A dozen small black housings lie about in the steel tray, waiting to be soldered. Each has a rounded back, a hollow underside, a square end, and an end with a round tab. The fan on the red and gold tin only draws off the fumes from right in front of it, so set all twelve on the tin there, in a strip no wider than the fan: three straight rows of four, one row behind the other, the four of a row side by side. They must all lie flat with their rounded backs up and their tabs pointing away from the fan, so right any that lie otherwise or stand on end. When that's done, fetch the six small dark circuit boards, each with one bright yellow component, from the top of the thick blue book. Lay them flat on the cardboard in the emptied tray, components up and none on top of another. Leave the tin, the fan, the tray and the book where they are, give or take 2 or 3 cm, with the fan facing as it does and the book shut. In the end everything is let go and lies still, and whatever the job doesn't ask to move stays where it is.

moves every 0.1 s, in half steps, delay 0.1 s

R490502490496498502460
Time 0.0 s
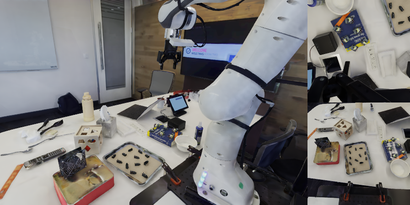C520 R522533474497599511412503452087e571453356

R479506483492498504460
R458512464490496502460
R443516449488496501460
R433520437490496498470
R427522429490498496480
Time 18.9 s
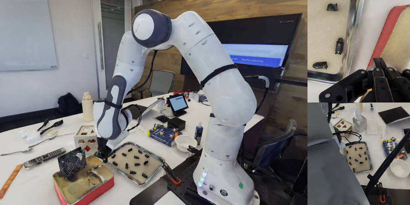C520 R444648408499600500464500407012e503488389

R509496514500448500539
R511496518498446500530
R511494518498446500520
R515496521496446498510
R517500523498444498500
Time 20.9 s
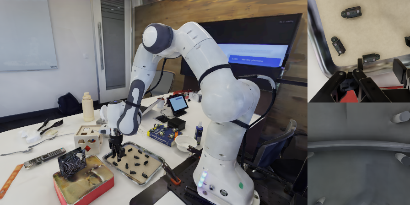C520 R455656425500600500573500431051e512496409

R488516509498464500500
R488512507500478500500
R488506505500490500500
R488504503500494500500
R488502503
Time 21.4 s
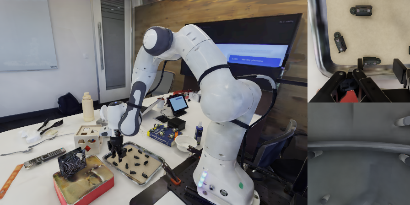C520 R455658425500600500582500442051e513498412

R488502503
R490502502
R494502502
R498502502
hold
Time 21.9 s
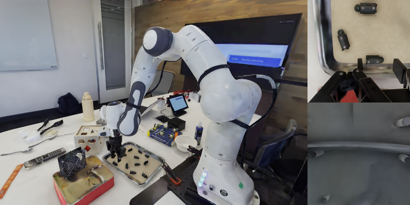C520 R453658425500600500583500444051e512498412

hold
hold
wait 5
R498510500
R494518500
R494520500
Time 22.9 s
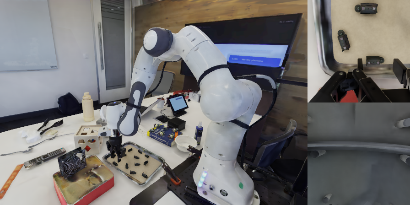C520 R453659425500600500583500444051e513499413

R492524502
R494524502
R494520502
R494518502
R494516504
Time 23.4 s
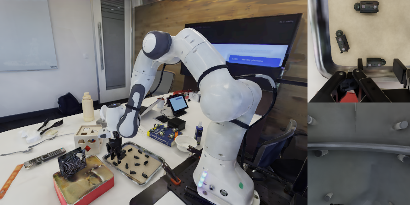C520 R453662425500600499583499444051e512502413

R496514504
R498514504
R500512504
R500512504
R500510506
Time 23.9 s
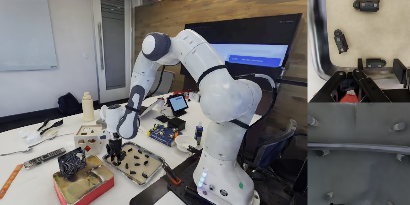C520 R453664424501600498583498444051e511503414

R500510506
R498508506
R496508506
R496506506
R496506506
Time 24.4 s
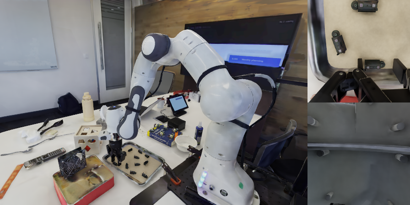C520 R454664425501600499583498444051e511504414

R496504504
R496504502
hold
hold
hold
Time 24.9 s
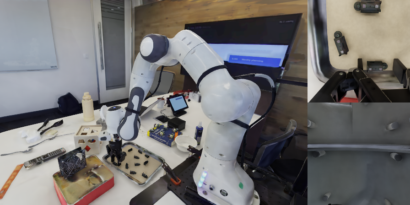C520 R453665425500600500583500444051e510504413

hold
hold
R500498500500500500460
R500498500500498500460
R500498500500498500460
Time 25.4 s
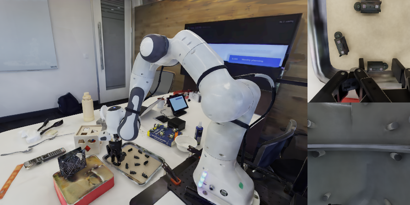C520 R453665425500600500583500444037e510504413

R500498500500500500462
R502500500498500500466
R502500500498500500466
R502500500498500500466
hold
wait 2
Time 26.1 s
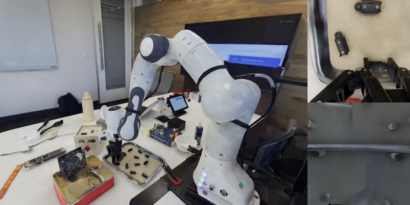C520 R453665426500600500583500444033e510504413

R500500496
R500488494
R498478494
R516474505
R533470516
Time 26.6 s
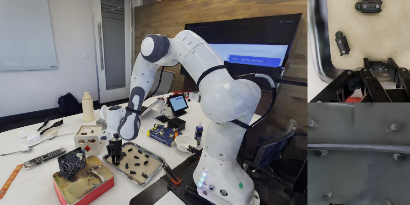C520 R453664425499600499582501443033e511504414

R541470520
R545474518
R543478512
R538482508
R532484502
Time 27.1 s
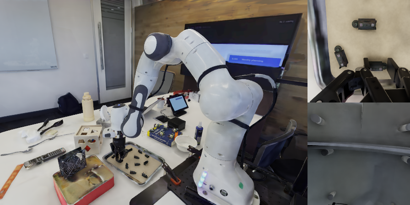C520 R458663430499600499582500443033e514502416

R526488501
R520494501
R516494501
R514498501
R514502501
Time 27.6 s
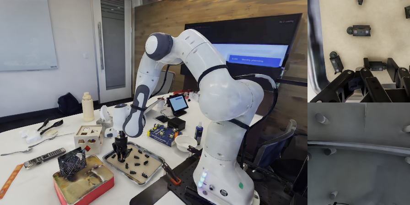C520 R460664431500600498582499443033e515502417

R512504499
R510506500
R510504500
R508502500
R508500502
